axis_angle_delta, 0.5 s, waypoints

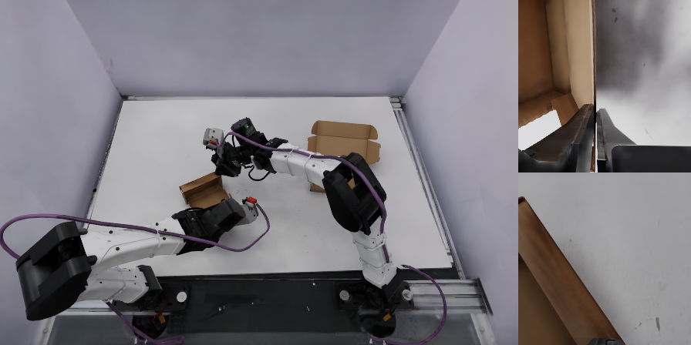R 355 140 100, 10 83 -55, 99 -12 1, 0. L 225 156 72, 68 -4 -73, -69 -36 -63, 1. Camera -110 9 862, 51 0 -86, 0 -100 0

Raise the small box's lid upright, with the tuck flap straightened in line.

right position: -0.4 -0.4 -1.0; rotation: -0.72 0.69 -0.04 2.2
left position: -1.2 -1.5 -2.6; rotation: 0.25 -0.94 0.24 9.3; gripper: 0.0
